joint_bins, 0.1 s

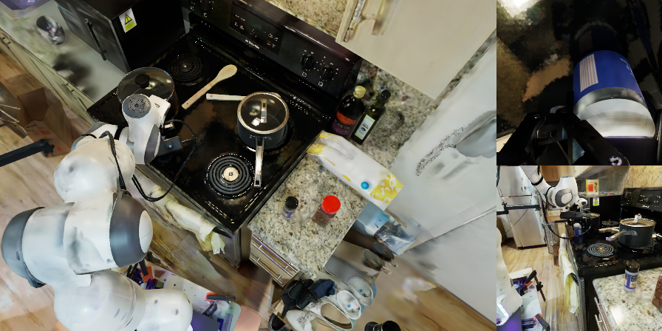R joints 27 4 3 -136 13 158 -25, 508 288 32, 24 23 -94, -70 71 -1, 66. Camera 76 -239 1007, 42 17 -89, 39 -92 1

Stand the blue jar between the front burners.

128 128 128 128 127 128 129 94
